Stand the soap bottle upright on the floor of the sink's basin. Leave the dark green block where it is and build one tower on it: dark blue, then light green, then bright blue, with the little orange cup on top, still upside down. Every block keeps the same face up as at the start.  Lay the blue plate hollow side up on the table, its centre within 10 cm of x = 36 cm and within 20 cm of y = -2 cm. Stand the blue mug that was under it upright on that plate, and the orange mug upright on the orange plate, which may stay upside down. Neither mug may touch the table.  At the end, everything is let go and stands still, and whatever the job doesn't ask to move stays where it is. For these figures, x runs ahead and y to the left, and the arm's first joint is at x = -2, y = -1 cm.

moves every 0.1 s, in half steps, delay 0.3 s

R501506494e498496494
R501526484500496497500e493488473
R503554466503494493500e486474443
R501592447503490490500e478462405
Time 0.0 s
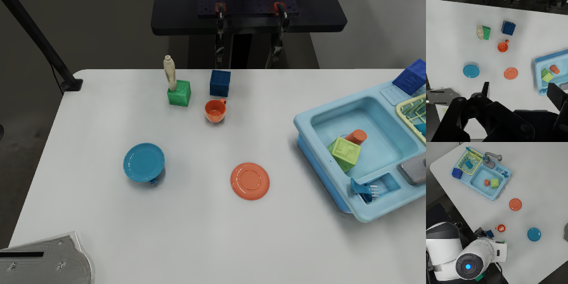C562 R488519363510597478599492509087e522441489

R498628432505486489500e471454365
R488662429509486491500e470452329
R476688436510488497500e473460302
R460706452512490503500e479474283
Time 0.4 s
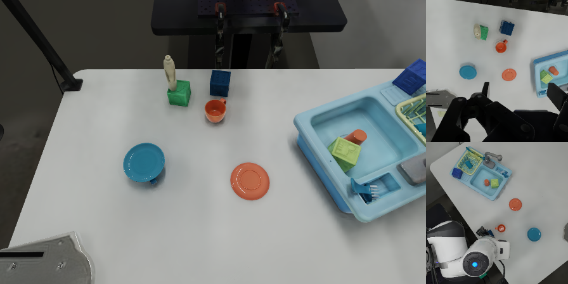C562 R489526359513597480599489512087e521438482

R446714473514490509500e487492277
R430710496516492515500e493510280
R417696516517492520500e500528292
R414674531516492523500e504540312
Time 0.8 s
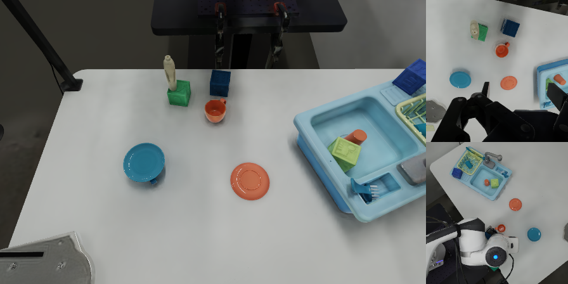C562 R487552352517598485598486516087e518433458

R415644537515492524500e510546340
R422606532512492523500e515544371
R440568516509494519500e514534411
R458534501504494512500e511522447
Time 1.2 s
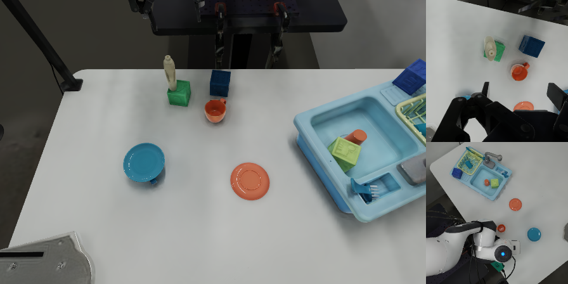C562 R477581357509599495598492518087e517435431

R476510490499496508500
R483496487496498505500
R489492488
R492492489
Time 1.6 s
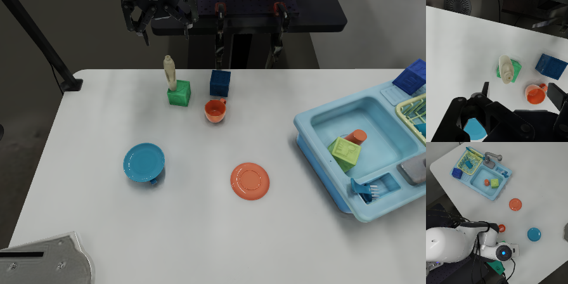C562 R470593362501600502598498520087e518440417

R493494490
R494494492
R496496495
hold
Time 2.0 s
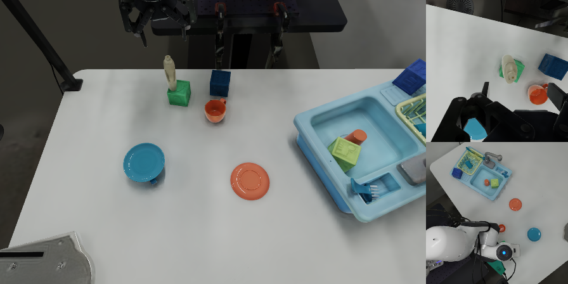C562 R469593361500600501598500521087e519440416

hold
hold
hold
R501520502500498500486
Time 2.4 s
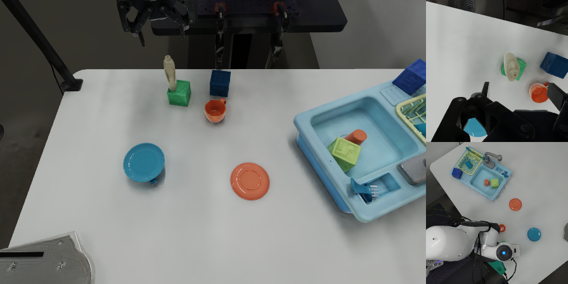C562 R468593360499600500598501521087e519440416

R503540500500498500486
R501566502500498500473
R501584504503496500483
R496576505506496501485
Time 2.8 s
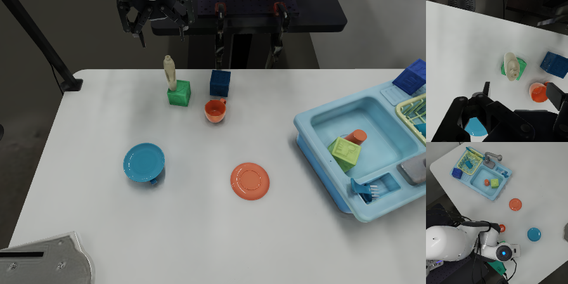C562 R468593360500600499598501521080e519441415

R494572502506498501493
R495562496
R498554494
R498546494
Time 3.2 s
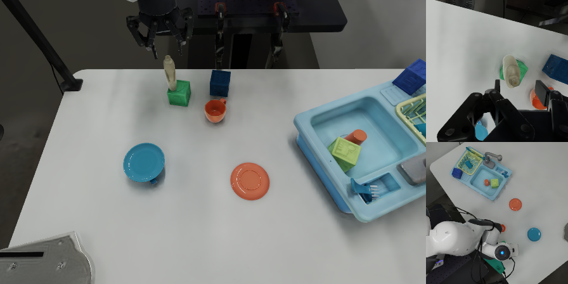C562 R469602361499600499597501523057e518445408

R499540496
R499528496
R501526494
R501526494
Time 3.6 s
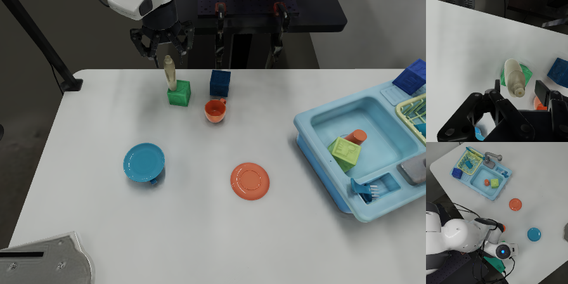C562 R469608361499600500597501523057e517449402

R504528495
R502528496
R502524496
R502518496
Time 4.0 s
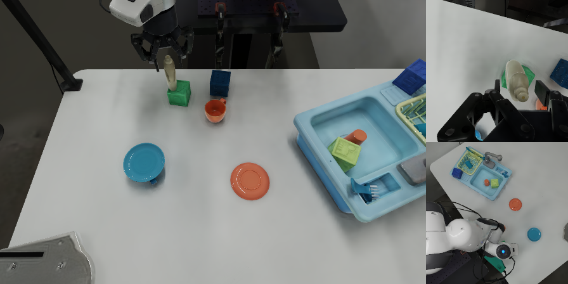C562 R468611361499600500597501523057e515451400

R504514495499500498485
R505510496499500498485
R505510496499500498480
R503508498499500498490
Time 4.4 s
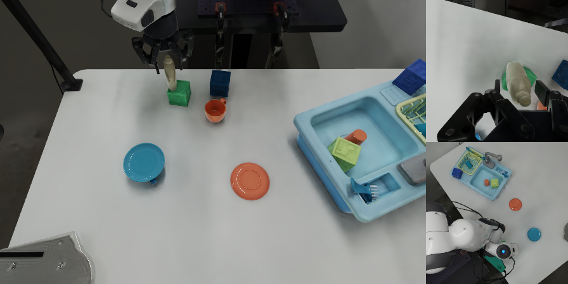C562 R468613361499600501597501523056e514453398

R502506499499500498486
R500504500499500498494
R500502500500500500490
R500500500500500500495
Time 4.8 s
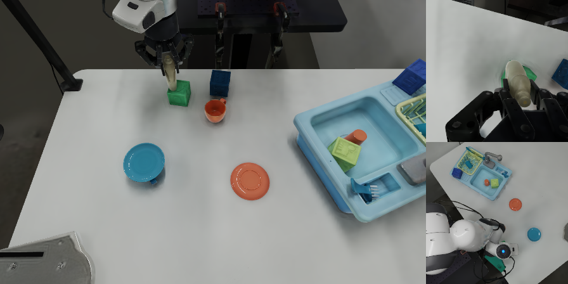C562 R469614360499600500597501523034e513453398

R502498499500500500472
R502498499500500500473
R502498499500500500473
R502498499500500500473
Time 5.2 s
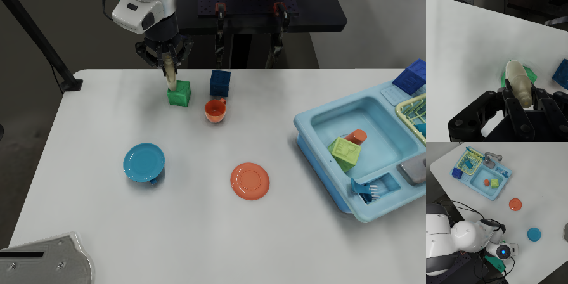C562 R468614360500600500597500523027e513454398

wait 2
R513482498
R525464494
R549452486
R573444484502500499490
R593444489
R605448495504500495490
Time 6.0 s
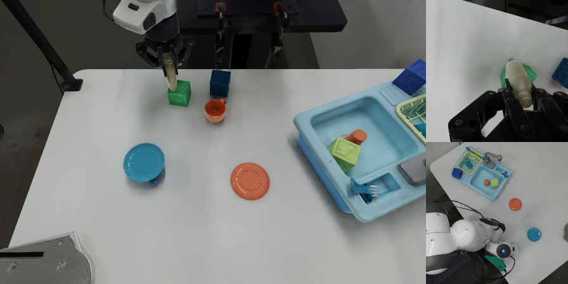C562 R469614359499600499597501524027e514453398

R606454500504500495490
R603458502504500495490
R600460504504502495490
R598462503504502495490
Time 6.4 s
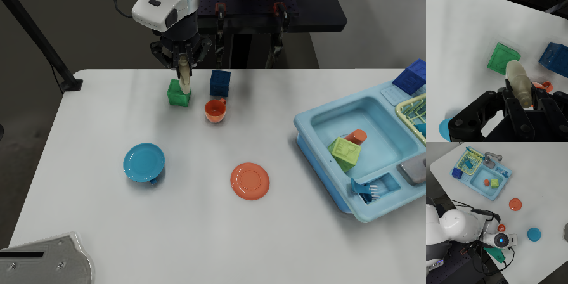C562 R481608353497600498596503526027e523450401

R598462503504502495490
R598462503504502495490
R596464502505502494490
R596464502505502494490
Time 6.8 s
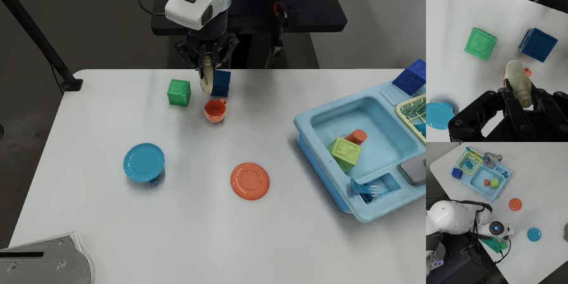C562 R495605349497600498596503528027e530447404

R593464502505502494490
R593464502505502496490
R592464500505502496490
R592464500505502496490
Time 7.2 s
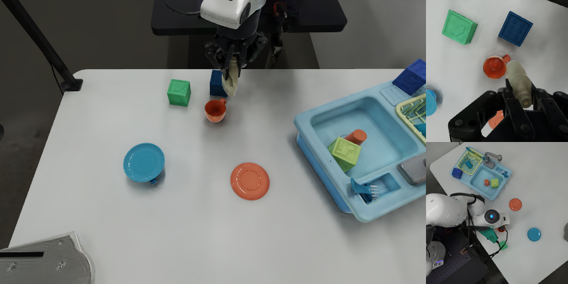C562 R509602345498600497596503529027e535445408

R590464499505502496490
R586464497506502498490
R586464492506502498490
R585466491506502498490
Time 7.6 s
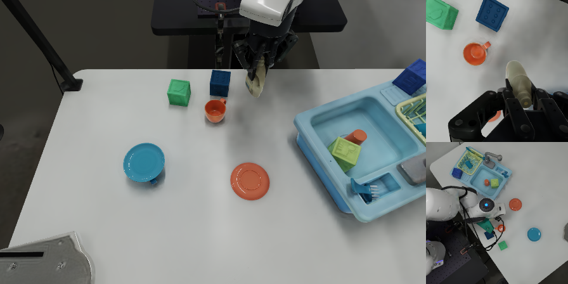C562 R524598342498600497595503531027e540443412

R583468489506502498490
R582468490507502500490
R582472490507502500490
R583474489507502500490
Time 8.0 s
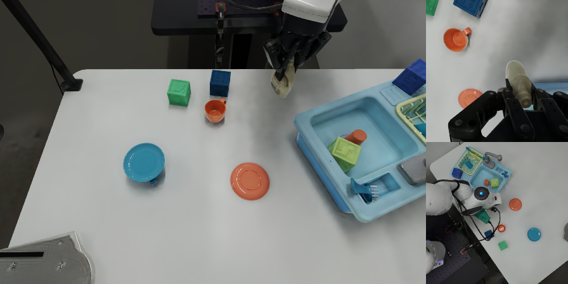C562 R538595339499600496595502532027e543442415

R582480487507500500490
R584486486507500503490
R583494484508500504490
R581500483508502504490
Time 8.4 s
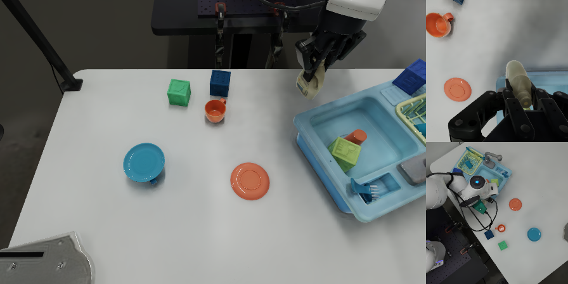C562 R552592335501600496594500534027e547442416

R580508481506502505490
R578512478507502507490
R578518478507502507490
R580520477507502507490
